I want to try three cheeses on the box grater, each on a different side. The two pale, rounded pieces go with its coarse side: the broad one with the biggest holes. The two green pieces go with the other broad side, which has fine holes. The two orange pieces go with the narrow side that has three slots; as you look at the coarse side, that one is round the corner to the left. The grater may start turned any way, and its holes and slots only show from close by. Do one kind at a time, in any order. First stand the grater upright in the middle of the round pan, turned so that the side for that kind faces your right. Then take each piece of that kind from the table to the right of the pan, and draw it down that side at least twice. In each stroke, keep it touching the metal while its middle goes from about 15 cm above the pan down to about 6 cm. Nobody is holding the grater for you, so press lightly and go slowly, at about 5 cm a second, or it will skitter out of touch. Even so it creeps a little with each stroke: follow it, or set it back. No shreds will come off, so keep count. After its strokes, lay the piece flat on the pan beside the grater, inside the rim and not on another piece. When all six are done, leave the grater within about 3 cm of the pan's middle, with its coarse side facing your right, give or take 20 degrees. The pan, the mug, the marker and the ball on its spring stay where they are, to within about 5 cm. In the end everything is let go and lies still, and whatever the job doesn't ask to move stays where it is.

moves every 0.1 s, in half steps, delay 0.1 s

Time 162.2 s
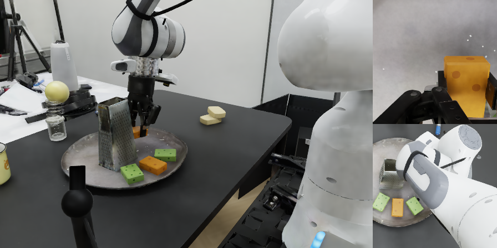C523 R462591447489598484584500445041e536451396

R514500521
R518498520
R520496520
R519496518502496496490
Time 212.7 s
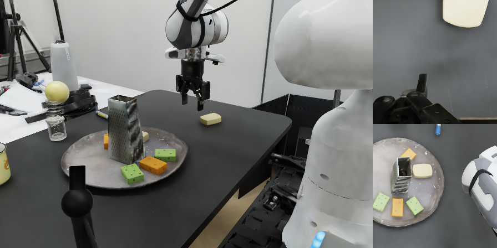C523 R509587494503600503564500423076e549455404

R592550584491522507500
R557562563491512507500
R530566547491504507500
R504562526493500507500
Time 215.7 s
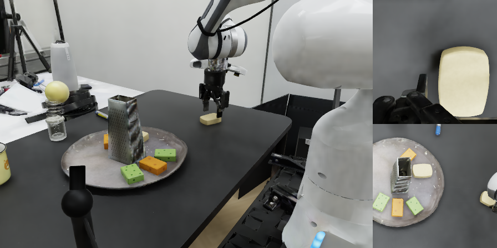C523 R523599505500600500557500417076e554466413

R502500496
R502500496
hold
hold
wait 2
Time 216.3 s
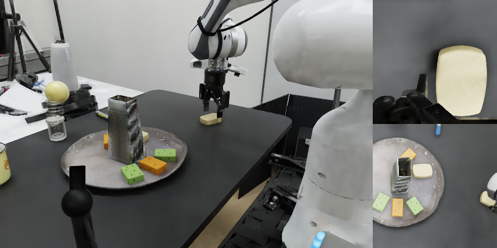C523 R523599504500600499556499417076e554466413

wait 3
R498508502
R496516504500498500500
R496524506
R493530509
R493536513500496500500
R493540515
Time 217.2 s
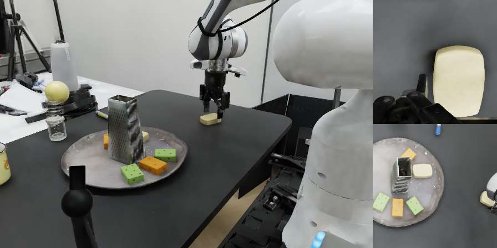C523 R523601503500600498556498417076e554466413

R493534515
R495528516
R495518518
R497512518
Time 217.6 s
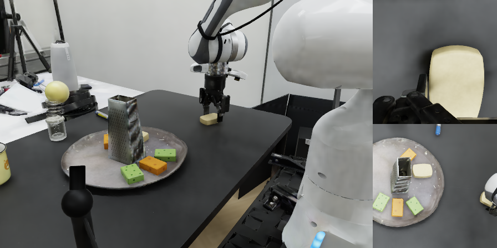C523 R523603502500600497556498417076e554467414

R497512518
R497512516
R497512516
R497512516
R497512516
R497512516
R497512516502496500460
R497512514502496500460
R499508512502498500460
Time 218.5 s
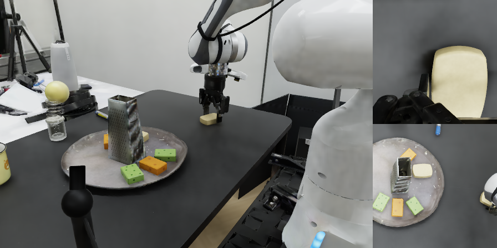C523 R523604503499600498557499418063e554468414

R499504510500498498460
R502502506500498498460
R502500504500500498460
R502502502498500498460
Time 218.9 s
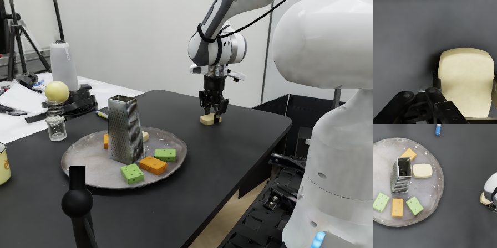C523 R522604504499600499558500419050e554469414

R502502500498500498460
R502500500
hold
hold
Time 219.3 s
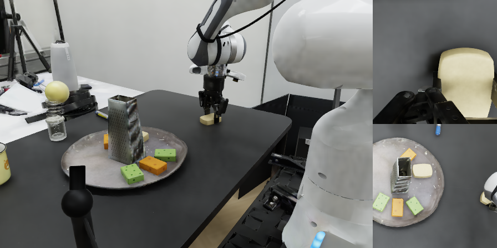C523 R522604504500600499558499419050e554469415

hold
R504484496
R504470494
R503452492
R503436488500498500490
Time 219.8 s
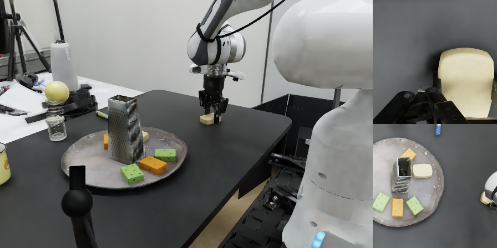C523 R522603505500600499558499419050e554469414

R494410479498494502490
R484390473494488504490
R451384442491482507490
R425386416489478509490
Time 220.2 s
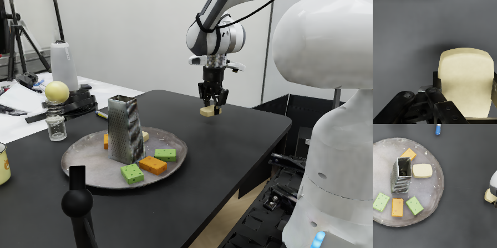C523 R521593506501600498562498421050e553464411

R401402386489476511490
R391416365489474511490
R390426353489474511490
R392430351489476511490
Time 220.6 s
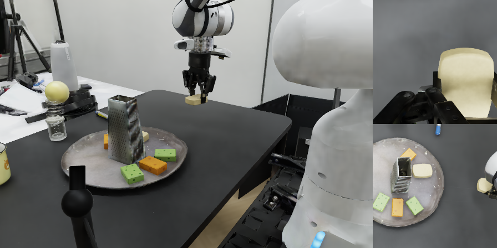C523 R503581494497600494571498430050e551456405

R396430351489476509490
R398430353489476509490
R401430356491476509490
R403432358491476509490
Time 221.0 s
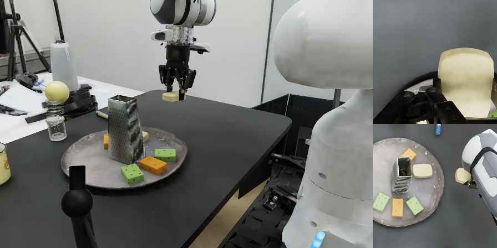C523 R484573477493599489579499439050e548450398

R420444367491480507490
R438456379494484505490
R457470390496490504490
R468480399496494502490
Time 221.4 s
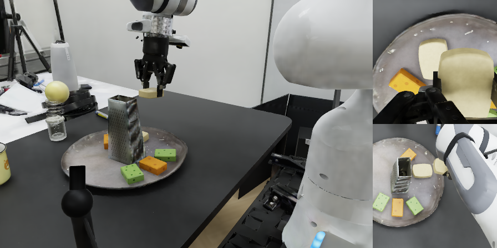C523 R470566462491599486585500447050e545445392

R479486412
R486490423
R497490442
R504490456
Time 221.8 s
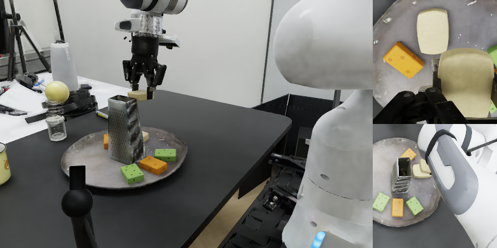C523 R465566454492598484587499450050e543443389

R509490467502506502490
R510492473502508502490
R510492473502506502490
R512494475
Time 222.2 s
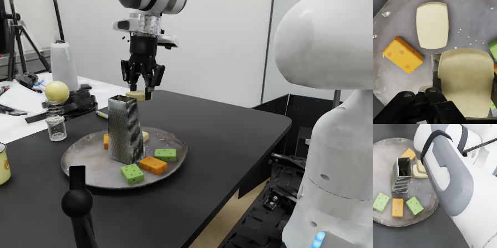C523 R465565452491598484586500449050e543442387

R514496479
R511500485
R507502493
hold
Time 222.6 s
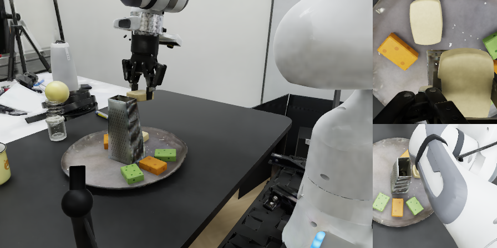C523 R467564449491599485585500448050e544440384

R496504502
R494502504
R494502504
R494502504
R494502504
R494502504
R494502504
R496502504
R496502504
R496502504
R496500504
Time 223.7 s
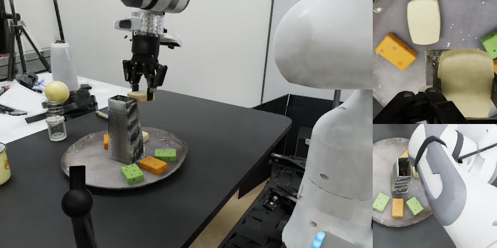C523 R467565449491598485585500448050e544440384

R498500504
hold
hold
hold
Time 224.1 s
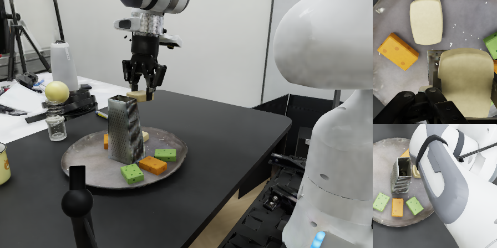C523 R466565450490598485585500448050e544440385

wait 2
R499504492
R495508488500496498490
R491512483
R491516481500494498490
R495514486
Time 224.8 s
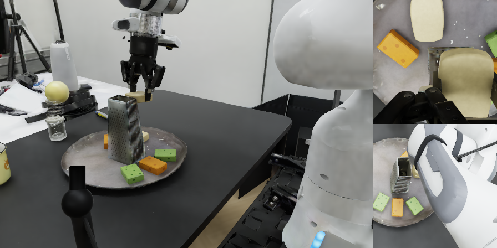C523 R465565448490598484586500449050e544441385

R499512490
R502508494
R504506498
R504506498
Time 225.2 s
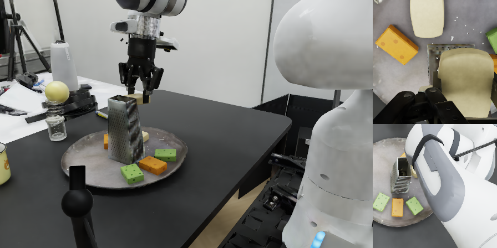C523 R464566447490598483586500449050e543441386

R504506498
R504516498
R504526500
R502534500
R504538502
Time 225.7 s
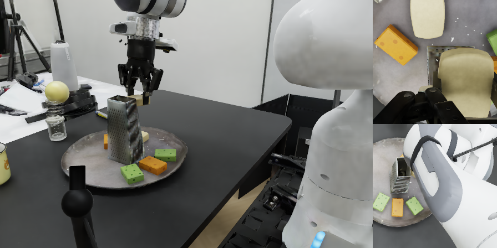C523 R464568447491598484587500451050e543442387

R502540504
R502540504
R502538506
R502538506
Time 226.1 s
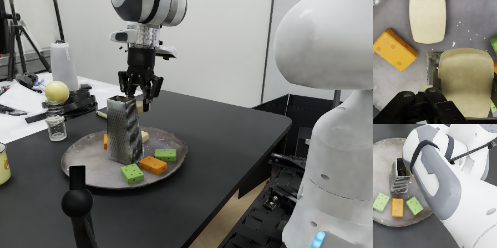C523 R464573447491598484587500451050e542444390

R502536506
R500536506
R500536506
R499536508
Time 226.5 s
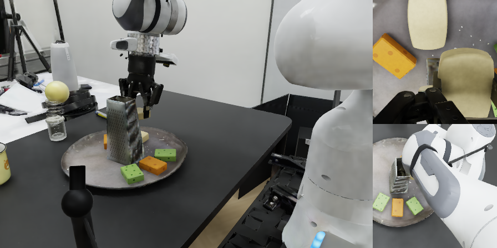C523 R464579447491598484587500451050e542446392

R499536508
R499536510
R497536510
R497536510
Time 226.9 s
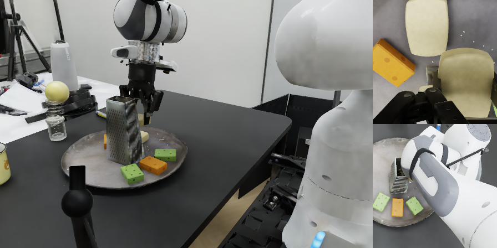C523 R464584447491598484587500451050e541448395

R495536512
R495534512
R495534514
R495536514
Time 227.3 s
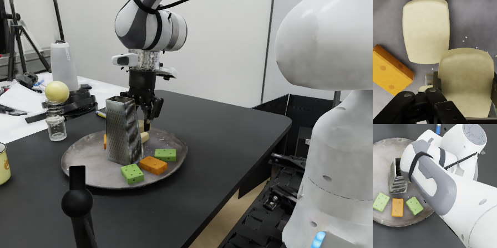C523 R464589447491598484587500451050e540451397

R500528524
R505520533
R512484523
R517452509
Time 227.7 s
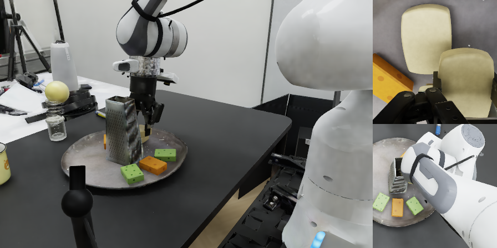C523 R464592449491598484587500451050e540452399

R514410499
R513376491
R511360483
R512360479
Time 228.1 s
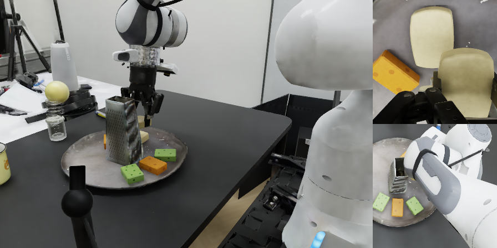C523 R463580450491599485587500450050e541448394

R512390475
R512420473
R516456475
R518478479
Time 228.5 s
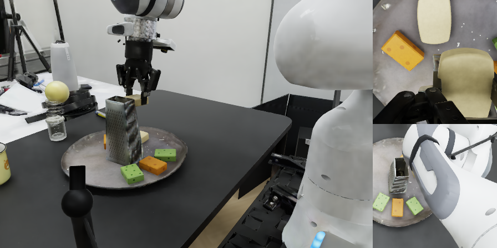C523 R462566449492599487587500450050e542442387

R520490482
R517492485
R515490487
R513488487
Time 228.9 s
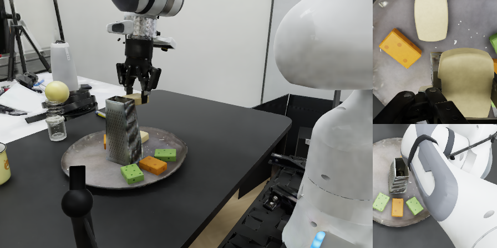C523 R463567448492599486587500450050e543441386

R513488489
R511490493
R506494495
R502496496
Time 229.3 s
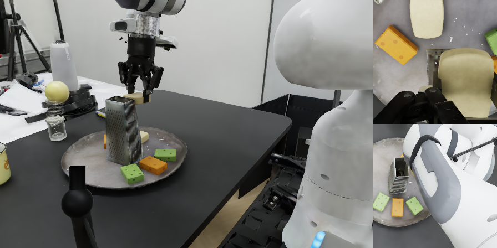C523 R465565447492598485587500450050e543440384

hold
hold
hold
R498502502
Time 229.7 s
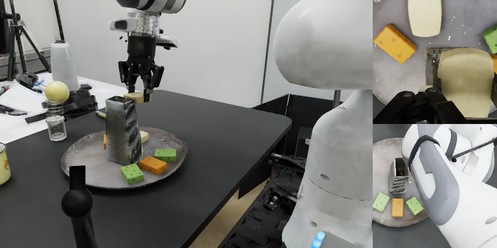C523 R465565446492598485587500450050e543440384

R498502502
R498502502
R498502502
R498502502
R498502502
R498502502
R498502502
R498502502
R498502502
R498502502
R498502502
R494506500
R492510495
R489512491
R487514489
R487510491
R489508493
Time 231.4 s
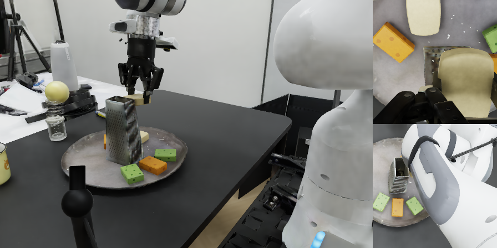C523 R465566445492598483587499451050e543440384

R490506495
R490504497
R490504497
R490504497
R492514499
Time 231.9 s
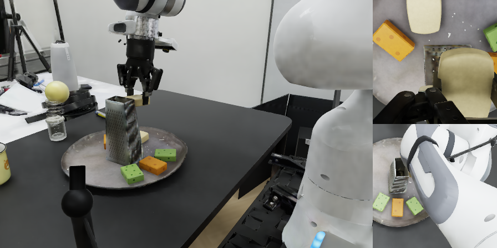C523 R464566445491598484587499451050e543441385

R494524500
R498532502
R502536506
R503538508
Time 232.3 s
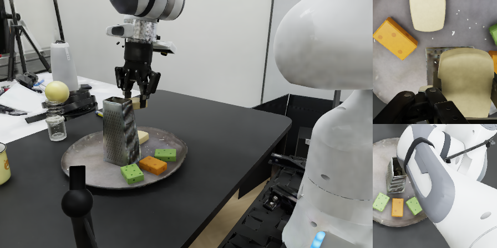C523 R462569444490598483587500451050e542442386

R505540510
R503540512
R503538512
R503538512
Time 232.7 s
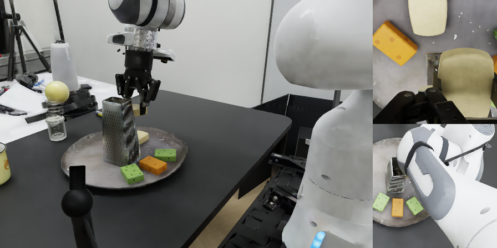C523 R462575444490598483587500450050e542444389

R503536512
R503536512
R503536514
R501538514
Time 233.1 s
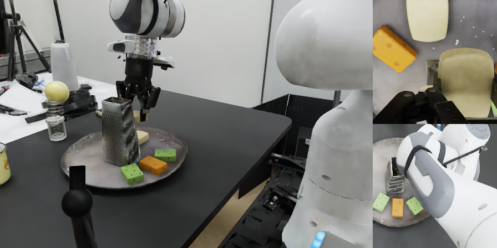C523 R462580444490598483587500450050e541446392

R501538514
R499538516
R499538516
R499536518
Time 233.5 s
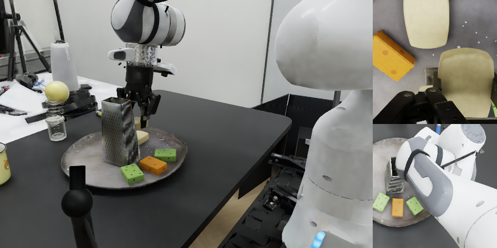C523 R462585444490598483587500450050e540448394

R496536520
R496536520
R496536520
R502530530
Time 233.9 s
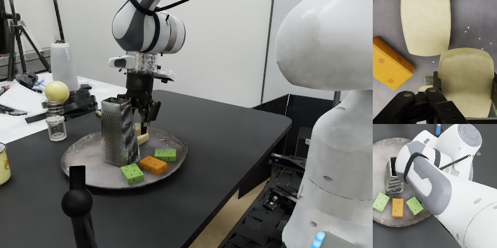C523 R462590444490598483587500450050e539451397

R509522539
R516486529
R519452516
R516412505
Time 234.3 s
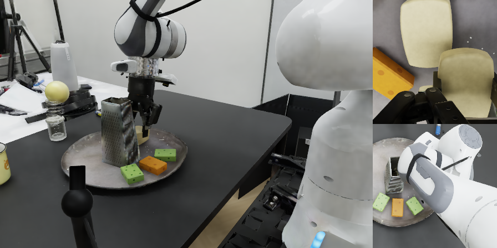C523 R463591447490598484586500449050e539451397

R512378495
R513362489
R515360485
R516390481500494496490
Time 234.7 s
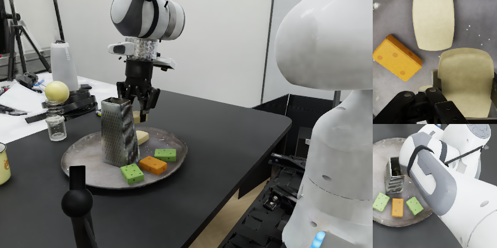C523 R461575447490598485586501449050e541446391

R518422479500494496490
R519456484498494498490
R521480486
R521490490
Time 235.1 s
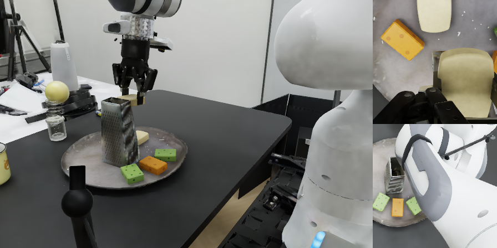C523 R461566445491599486586501450050e542441385

R521492494
R518490495
R516490495
R514488495
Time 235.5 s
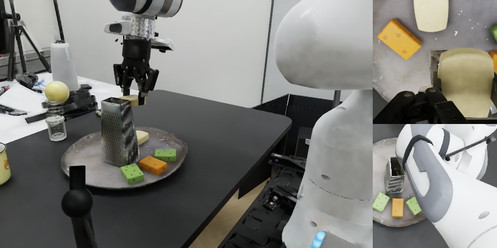C523 R462566445491598485587500450050e542441384

R510490497
R506492496
R502496496
hold
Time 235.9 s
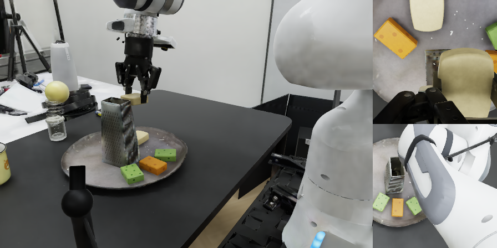C523 R463565445491598484587500451050e543440383

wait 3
R498502504
R498502504
R498502504
R498502504
R498502504
R498502504
R498502502
R498502502
R498502502
R498502502
R498502502
R494506500
R490510495
R485512491
R481514488500498500490
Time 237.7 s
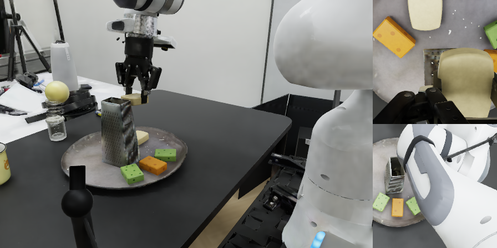C523 R463565444492598484587499451050e543440383

R481512490
R484508495
R488506499
R490504501
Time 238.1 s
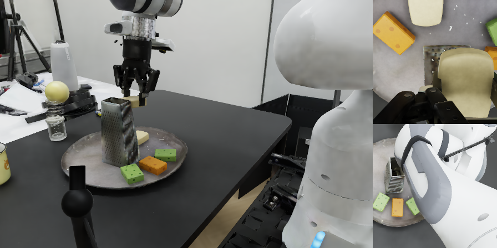C523 R462566442492598483588499452050e542440384

R492504501
R492504501
R492514501
R494522504
R496530504
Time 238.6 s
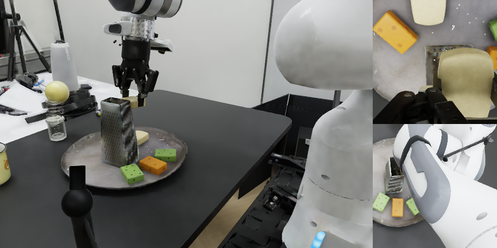C523 R461567442491598483588500452050e542441385

R500536506
R500538506
R501538508
R499538508
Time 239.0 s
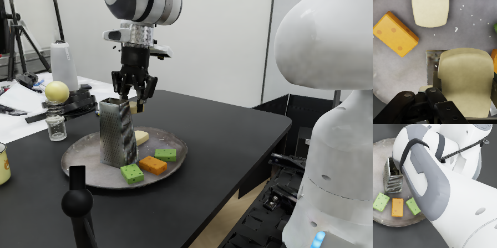C523 R460572442491598483588500452050e541443387

R499538508
R499536508
R499536510
R499534510
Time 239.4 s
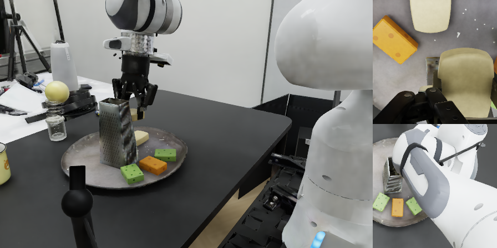C523 R460578443491598483588500452050e540445390

R497534510
R497534512
R497536512
R497536512
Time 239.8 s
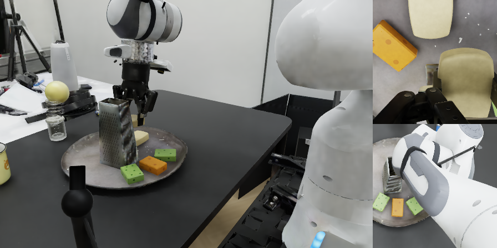C523 R460582443491598483588500452050e539447393

R497536512
R497536512
R497536512
R497536512
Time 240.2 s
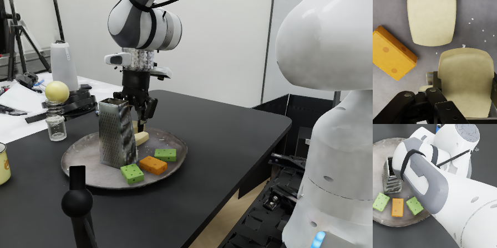C523 R460588443491598483588500452050e538450396

R497536512
R501528516
R504518522
R504510522
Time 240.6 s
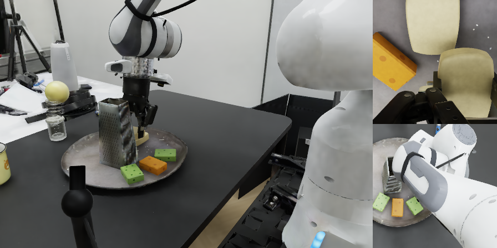C523 R460592444491598483588500452050e537453398

R509502519
R513496515
R517492511
R521490510
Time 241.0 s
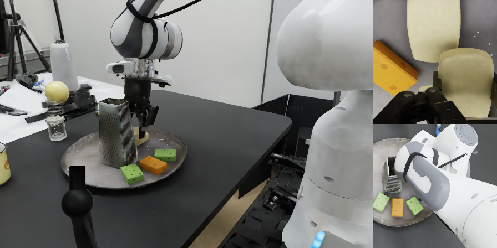C523 R460592445491598483587500452050e538453399

R523488510
R523488508
R520488506
R518488503
